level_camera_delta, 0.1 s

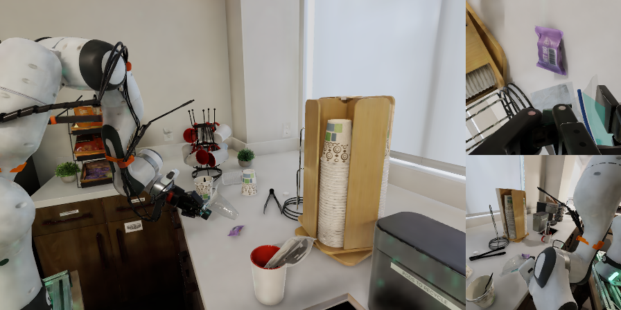R -122 440 829, 84 52 -15, -42 80 43, 27. Camera 501, -1 25 97, 100 5 0

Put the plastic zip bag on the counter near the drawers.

R502510512500498499473
